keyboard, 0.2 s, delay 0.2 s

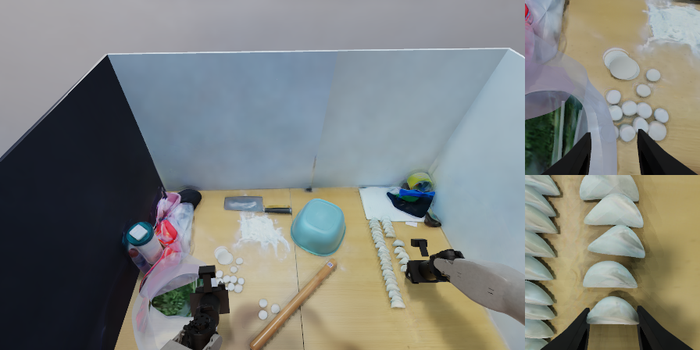R 520 898 365, -1 97 26, 100 1 0, 37. L -151 801 292, -7 64 76, 100 0 9, 36. Base. Camera 926, 0 73 68, 100 0 0

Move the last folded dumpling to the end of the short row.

R> a1 f1 x2
